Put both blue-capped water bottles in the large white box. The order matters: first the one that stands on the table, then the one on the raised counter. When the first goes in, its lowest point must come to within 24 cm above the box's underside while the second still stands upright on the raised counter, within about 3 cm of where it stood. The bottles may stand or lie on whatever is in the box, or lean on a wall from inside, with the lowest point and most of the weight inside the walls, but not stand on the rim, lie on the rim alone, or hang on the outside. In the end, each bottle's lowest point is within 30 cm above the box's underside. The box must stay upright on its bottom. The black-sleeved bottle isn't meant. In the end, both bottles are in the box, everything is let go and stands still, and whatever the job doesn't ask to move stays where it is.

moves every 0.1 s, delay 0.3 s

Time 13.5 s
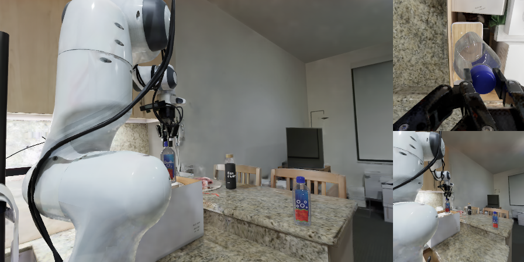C498 R468512474499600499426500568031e463441354

R498530501
R498528501
R498526501
R498521501
R498518501
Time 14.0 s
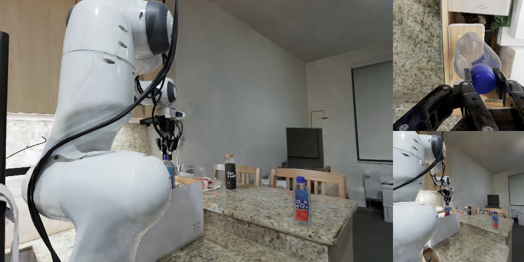C498 R467526474499600498426500568031e464442356

R498515501
R498514501
R498514501
R498515501
R498515501
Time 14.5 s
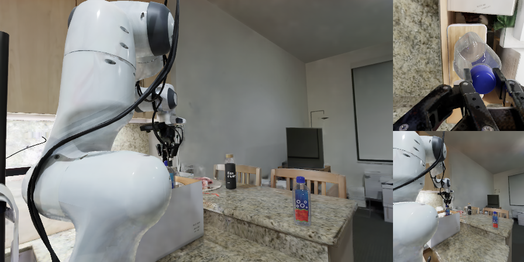C498 R467532474499600498426500568031e464442357

R498512501
R498509501
R498506501
R498505501
R498504500
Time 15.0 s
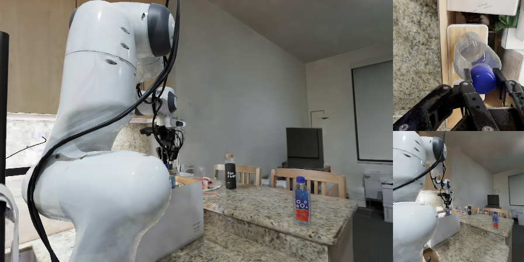C498 R467535474499600498426500568031e464442358

R499502499
R501502499
R501502498
R501502498
R501502498
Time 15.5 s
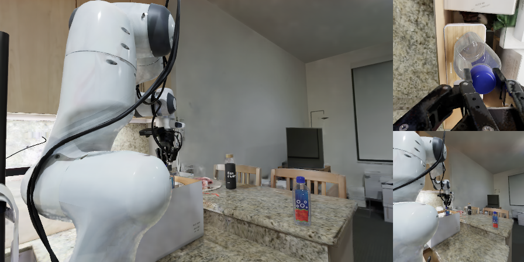C498 R466536475499600500427500568031e464442358

R501502498
R501501498
R501501498
R501501499
R500501499
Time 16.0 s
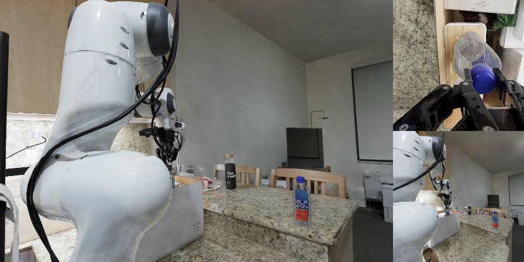C498 R467536475500600500427500568031e464442357

R500501499500500500540
R500500499500500500540
R500493499500500500540
R500483500500500500540
R503466500500499500540
R506452499500499500532
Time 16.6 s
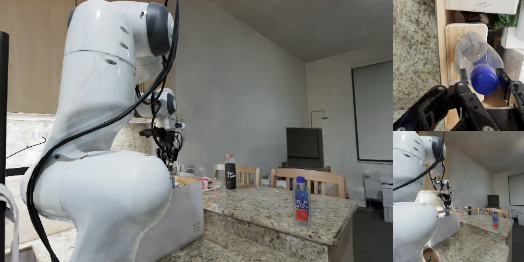C498 R467537474500600500427500568044e464442357

R519456496500499500523
R531465494499499501514
R540477492499498502505
R531487494498498503500
R530492495499498503500
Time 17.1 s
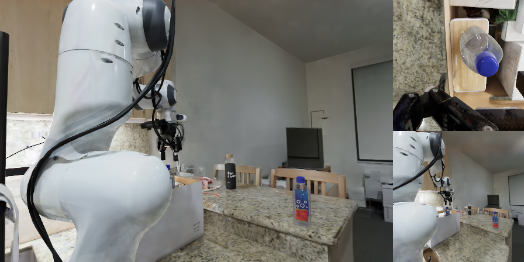C498 R471527473502600501428500569086e463441354

R530494494499497503500
R535494493499497503500
R528494494499497503500
R529495494499498504500
R531495494499498504500
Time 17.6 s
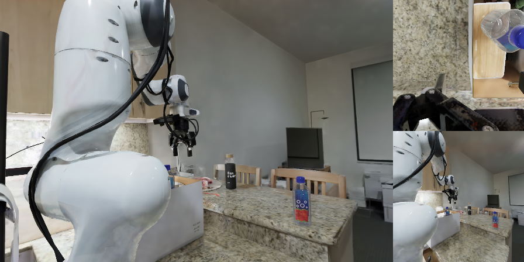C498 R486524471503600501428501569088e465441352

R536496493499498504500
R527496495499498504500
R529496496500497504500
R530496497500497504500
R536497497500497504500
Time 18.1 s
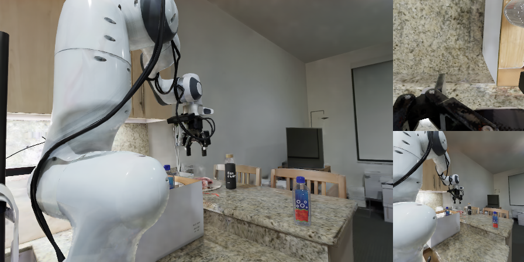C498 R501524467503600501428502569088e467441351

R528497500500498504500
R530497501500498504500
R533498503500498504500
R538498502500497504500
R531498503500497504500
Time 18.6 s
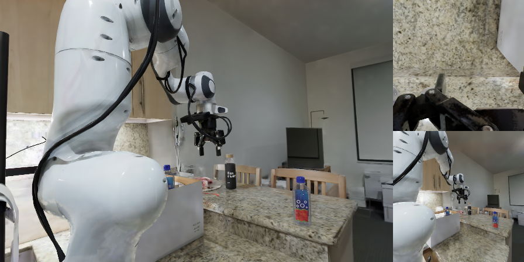C498 R515524462504600500428503569088e469441351

R533498503500497504500
R535498503500497504500
R540498502500498504500
R532498503500498504500
R533499503500498504500
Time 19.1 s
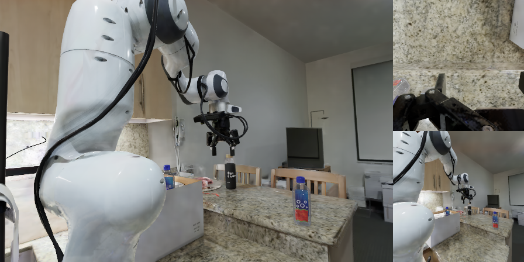C498 R529524460504600501428502569088e473442353

R535499503499497504500
R540499502499497504500
R533498503500497504500
R535499503500497504500
R537499503500497504500
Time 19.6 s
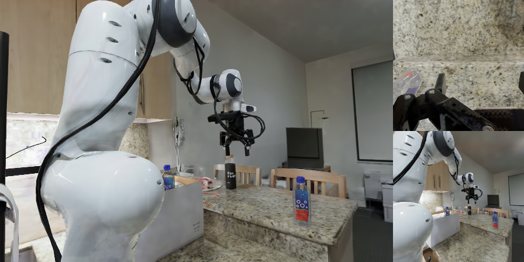C498 R543525457504600500428502569088e477443355

R542499502500497504500
R533499504500498504500
R535500504500498504500
R537500504500498504500
R543500502501497504500
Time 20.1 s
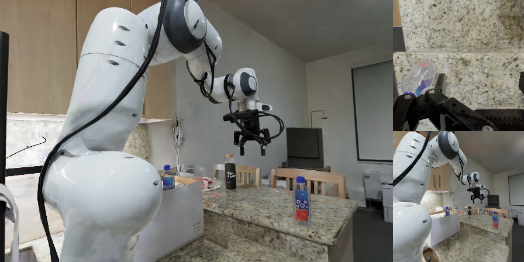C498 R558525454504600500428503569088e483446358

R535500504501497504500
R536503504501497504500
R537504504501497505500
R542505503501497505500
R534504505501498505500
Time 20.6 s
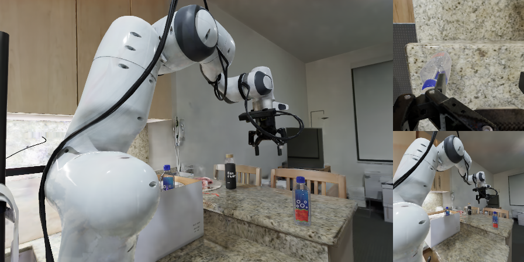C498 R572525451504600500428503569088e490450361

R535509506501498504500
R533512507502498504500
R533514506502497504500
R530514505502497504500
R522510507502497504500
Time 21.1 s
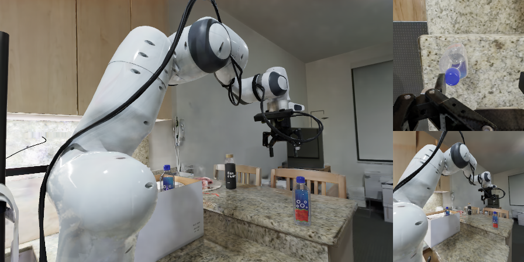C498 R586527448504600499428504569088e497455365

R515511508502498504500
R509511510502498504500
R506512509502498504500
R505512509502497504500
R505511508502497504500
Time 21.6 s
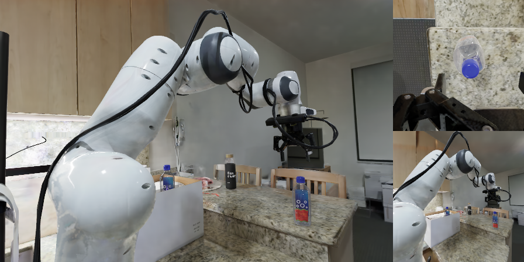C498 R595532447504600498428504569088e503461367

R506510508503498504500
R506510508503498503500
R506510509503498503500
R505507510503498503500
R504505511503498503500
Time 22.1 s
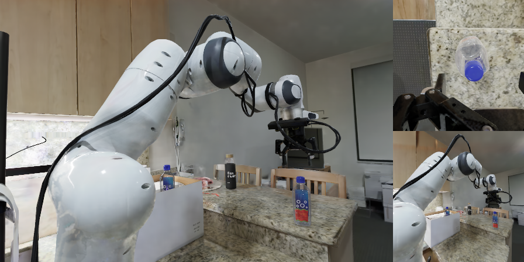C498 R597535446503600497428504569088e505463368

R504503511504498503500
R503502510504498503500
R502502510503498503500
R502502510503498502500
R502502509502498502500
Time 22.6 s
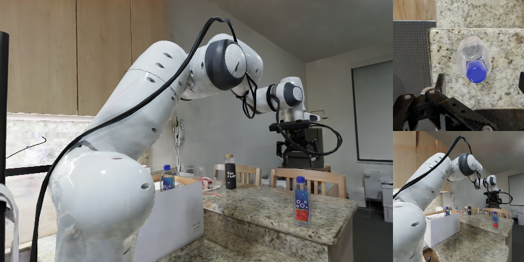C498 R597537446502600497428503569088e506464369

R501501506
R500500503
hold
R498499499
R498499499
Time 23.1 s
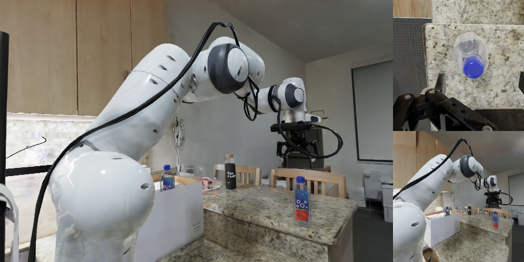C498 R598538449501600500426501568088e507465369

R498499499
hold
hold
hold
hold
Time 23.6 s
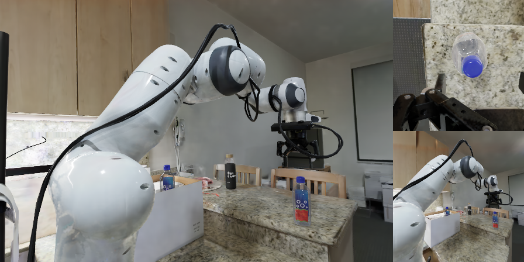C498 R598538449500600500426500567088e508466370

R501509499
R502517499
R503523499
R503520499
R504519500
R504516500
R504514501
R503513501
R503513501
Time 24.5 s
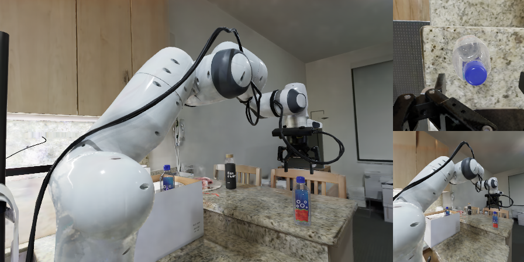C498 R599543448498600499426500568088e509468370

R503513500
R503513500
R503511500
R503508500
R502505500
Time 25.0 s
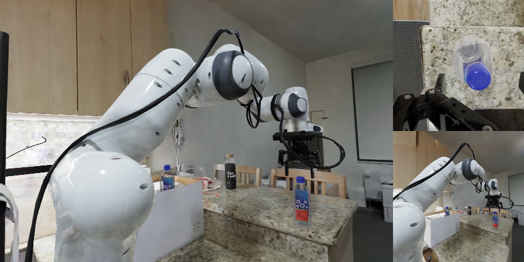C498 R599547448498600499427500568088e509469371

R502504501
R502503501
R502503501
R501503500
hold
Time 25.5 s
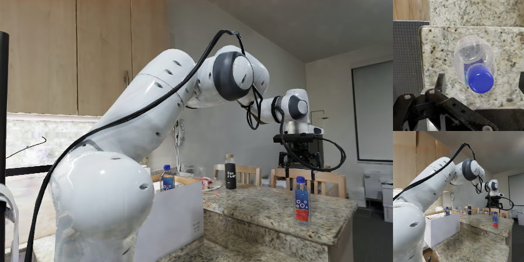C498 R599549448499600499427500568088e509469371

hold
R499498498
R499497498
R498497498
R499497498
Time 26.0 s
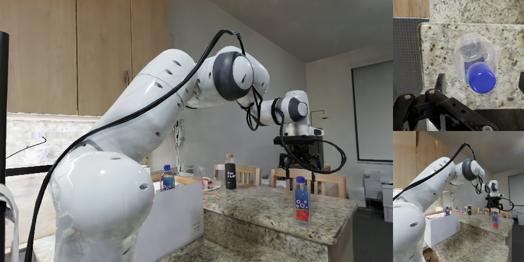C498 R600550449500600500426500568088e509469371

R499498498
hold
hold
hold
hold
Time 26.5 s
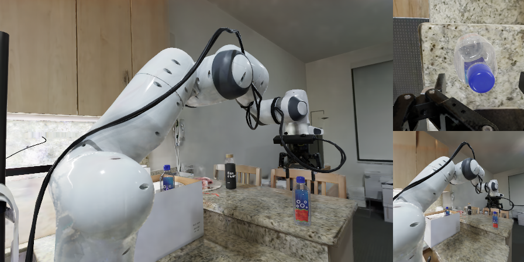C498 R600549449500600500426500568088e509468370

R501500500500500500460
R501500500500500500460
R501500500500500500460
R501500500500500500460
R501500500500500500460
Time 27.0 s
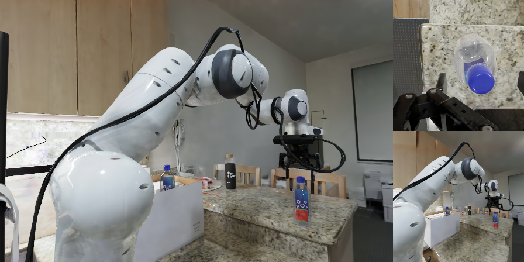C498 R600549448500600500426500568081e509468370

R500500501500500500460
R500500501500500500460
R500500501500500500461
R500500501500500500470
R500500501500500500470
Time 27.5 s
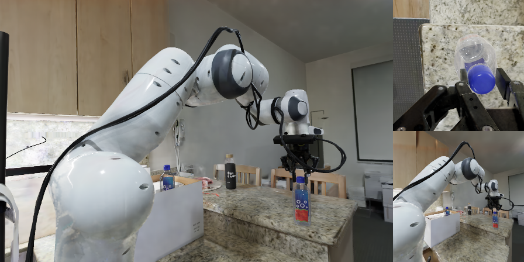C498 R600549448500600500426500568035e509468370

R500500501500500500470
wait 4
R500492501
R499483501
R493469503
R486457505
R471450510
R460448514
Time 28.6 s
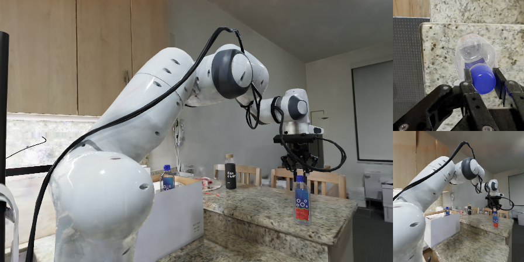C498 R600548449500600500426500568031e508467370

R451450517
R447454517
R445457515
R445459513499503501490
R445460511498503501490
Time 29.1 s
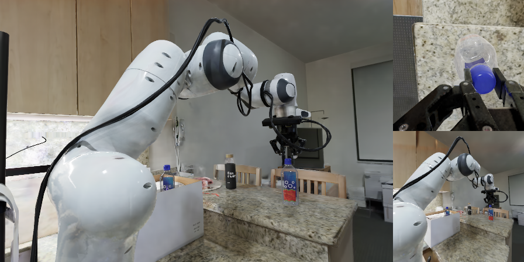C498 R590530454501600501425500566031e503462369

R445460510498503500490
R450464509498502500490
R455468507498502500490
R471480501497503500490
R485490497497503500490
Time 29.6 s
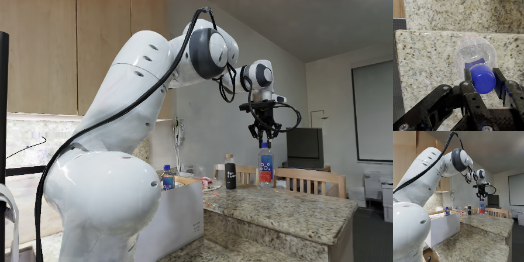C498 R570514462500600502425498566031e494456368

R496498494497503500490
R500501494498503499490
R501502495498503499490
R501502495498503499490
R500501496
